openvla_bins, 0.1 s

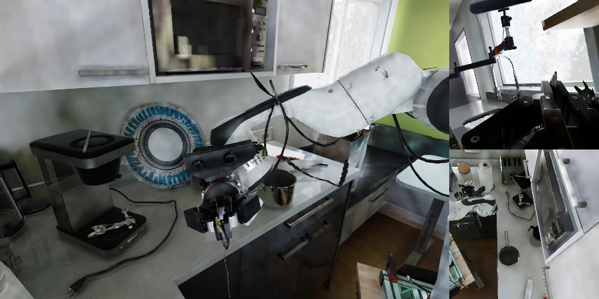R -2 108 315, 2 8 -100, -97 24 0, 10. Camera 561, 0 -93 -36

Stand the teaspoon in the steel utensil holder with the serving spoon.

127 133 121 127 126 128 0
